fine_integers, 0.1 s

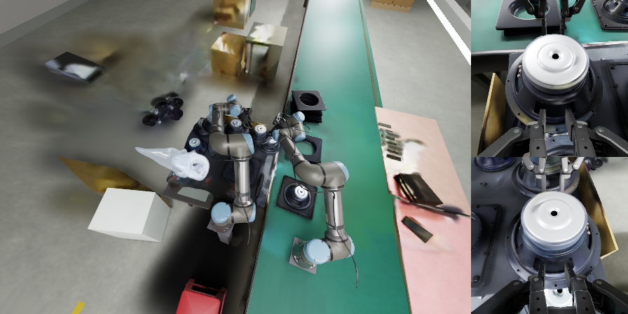R 756 180 153, 1 58 -82, 100 -1 0, 32. L 758 346 152, -1 -58 -82, -100 1 0, 32. Camera -263 91 1304, 51 19 -84, 37 -93 1
75587,18039,15311,-18841,-18584,-5949,3155,75845,34648,15151,18573,-18823,5912,3175

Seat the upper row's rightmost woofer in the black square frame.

75567,18614,14466,-18870,-18589,-5938,3225,75771,33841,14518,18571,-18871,5935,3238
